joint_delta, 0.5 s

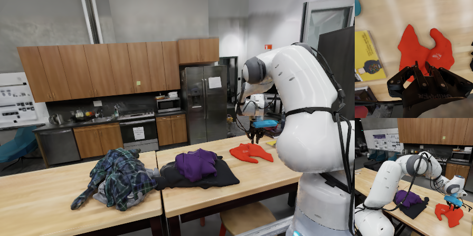R joints -10 34 -20 -106 18 137 -28, 557 -306 89, -2 1 -100, 22 98 1, 30. Camera -208 434 566, 94 -23 -26, -26 -96 -9

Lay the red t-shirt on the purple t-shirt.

R485558520517521554487501
